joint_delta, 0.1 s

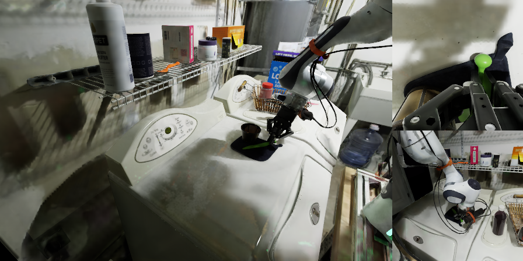R joints -19 6 -3 -147 48 146 -127, 421 -108 28, 17 36 -92, -90 44 0, 8. Camera 287 661 505, 49 -69 -53, -80 -59 3

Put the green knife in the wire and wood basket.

R502459495481472486533492
